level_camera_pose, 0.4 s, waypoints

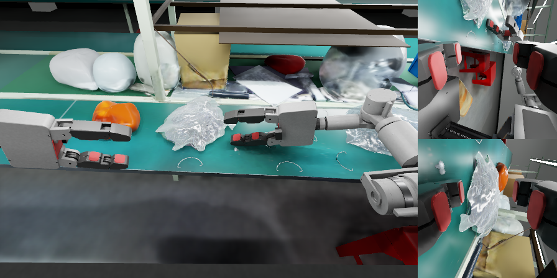R 87 529 555, -95 26 18, -27 -96 -2, 106. L -258 463 401, 93 32 18, 32 -95 -1, 106. Base. Head 0 46. Camera 601, 0 72 69, 100 0 0
R522632389405526518473404498106 L436616350593532518532405499106 B500500500 E500500

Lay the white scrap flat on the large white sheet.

R521632388405526518473404497106 L435616350593532518532405499106
